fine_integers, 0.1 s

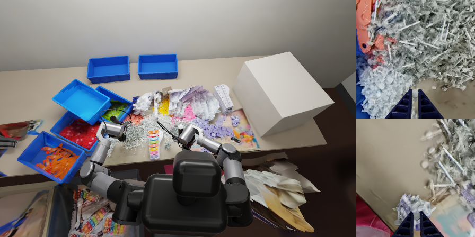R 379 -47 24, 0 -1 -100, 93 -36 0, 10. L 426 449 86, 24 6 -97, -62 -76 -20, 10. Camera -49 38 1284, 48 0 -88, 4 -100 2
37880,-4693,2390,25863,17704,-149,958,42636,44938,8592,-28028,10270,-3155,968

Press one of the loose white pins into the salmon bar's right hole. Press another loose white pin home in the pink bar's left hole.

37868,-4687,2399,25869,17702,-148,0,42040,41568,10024,-27997,9403,-5367,0
